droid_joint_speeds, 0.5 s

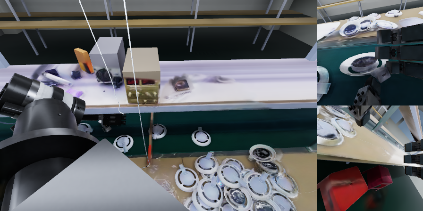R joints 106 -70 -123 -34 97 -92 -13, 533 -474 151, 64 21 -74, -17 98 13, 114, tips -112 -40 144, -162 -174 130, -136 -196 131, -110 -215 122. L joints -39 -49 -143 58 -134 -63 -24, 371 749 41, -1 74 -67, 100 1 0, 11, tips -107 70 128, -103 104 115, -64 103 116, -43 122 109. Torso joints 109. Base. Head 39 43. Camera 27 38 895, 57 46 -68, 63 -78 0

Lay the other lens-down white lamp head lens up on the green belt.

[0.00, 0.00, 0.00, 0.00, 0.00, 0.00, 0.00, 0.00, 0.000, 0.000, 0.000, 0.000, 0.000, 0.000, 0.000, 0.000, 0.000, 0.000, 0.000, 0.000, -0.04, -0.01, 0.03, -0.01, -0.02, -0.03, 0.01, 0.61, -0.006, -0.010, 0.007, -0.015, 0.024, 0.036, -0.043, 0.060, 0.033, -0.040, 0.060, 0.031, 0.000, 0.000, 0.000, 0.000, 0.00, 0.00]
